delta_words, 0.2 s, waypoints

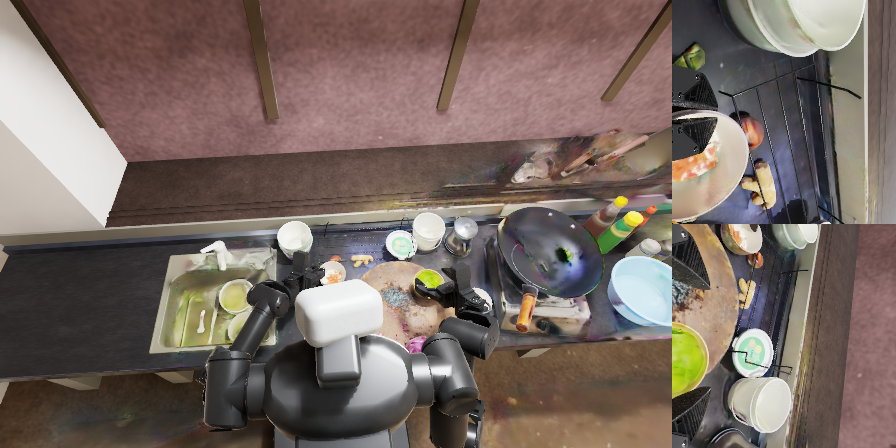R 295 1100 551, -30 55 78, 94 0 35, 92. L -76 1302 671, 38 63 68, 92 -17 -36, 6. Camera 1353, -1 83 56, 100 1 0

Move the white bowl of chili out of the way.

L right 0 tipright 1 close 6
